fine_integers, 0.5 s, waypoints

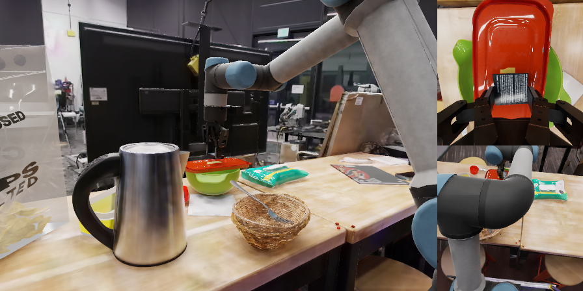R 678 86 142, 1 0 -100, -100 6 -1, 43. Camera -40 606 324, 79 -59 -18, -60 -80 3
67806,8615,14198,-21530,22792,-77,4313

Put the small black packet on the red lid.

68405,8160,13361,-21533,22811,34,6006
